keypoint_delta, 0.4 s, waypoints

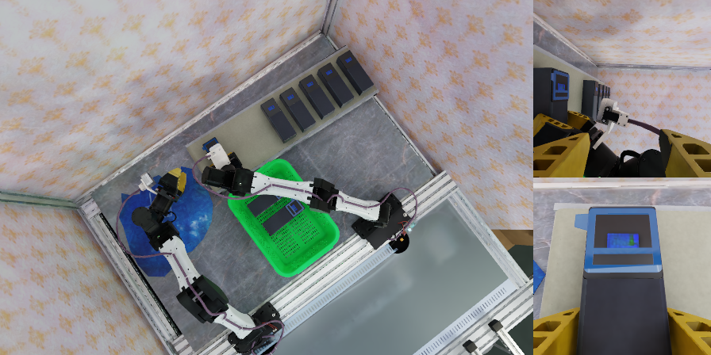R -158 1338 232, -31 78 54, 84 -4 54, 55. L -277 1205 169, 47 5 88, 0 -100 5, 52. Camera 1424, 0 99 13, 100 0 0

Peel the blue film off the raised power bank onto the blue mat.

R501472501526490528456495484 L500500500501505500499496500
